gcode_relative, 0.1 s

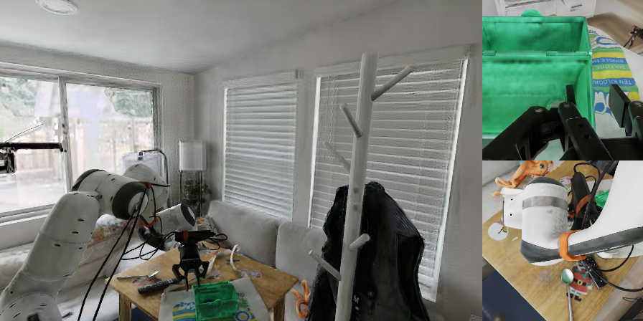R 445 -19 51, -44 -80 -41, -88 48 1, 36. Camera -54 -733 618, 71 70 -13, 70 -71 3

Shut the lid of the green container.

G91 G1 X0.1 Y0.5 Z0.2 A0.0 B0.0 C0.0 S35.7
